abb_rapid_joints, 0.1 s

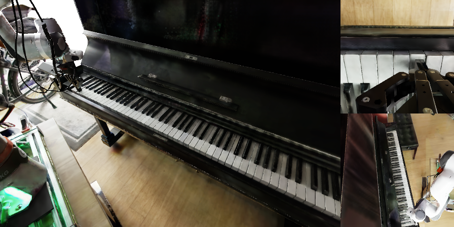R joints 50 28 4 -130 -8 159 43, 300 433 10, 0 1 -100, -30 95 1, 1. Camera 209 -469 530, 45 56 -70, 76 -65 -4
MoveAbsJ [50.0,28.3,3.9,-130.2,-7.9,158.8,42.9], vmax, fine, tool0;
g_MoveTo 0.7;

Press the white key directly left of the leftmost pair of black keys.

MoveAbsJ [49.8,28.9,3.9,-129.8,-8.0,158.8,42.8], vmax, fine, tool0;
g_MoveTo 0.2;
